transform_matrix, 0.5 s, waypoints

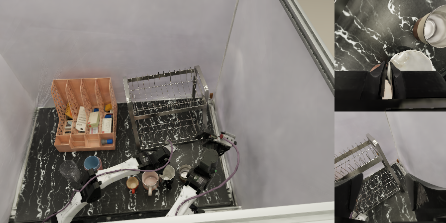R 253 -432 436, 93 -37 9, -32 -88 -34, 89. L 243 -205 102, 40 -38 -83, -68 -74 2, 6. Camera -320 -183 1419, 57 -5 -82, -8 -100 0
right matrix: -0.205 -0.319 0.925 0.253 -0.286 -0.884 -0.369 -0.432 0.936 -0.341 0.090 0.436; gripper: 0.089
left matrix: 0.620 -0.677 0.396 0.243 -0.558 -0.736 -0.384 -0.205 0.551 0.017 -0.834 0.102; gripper: 0.006

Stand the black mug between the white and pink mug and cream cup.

right matrix: -0.150 -0.383 0.912 0.250 -0.284 -0.867 -0.411 -0.442 0.947 -0.320 0.021 0.424
left matrix: 0.585 -0.696 0.416 0.246 -0.553 -0.718 -0.423 -0.213 0.592 0.017 -0.805 0.103; gripper: 0.000
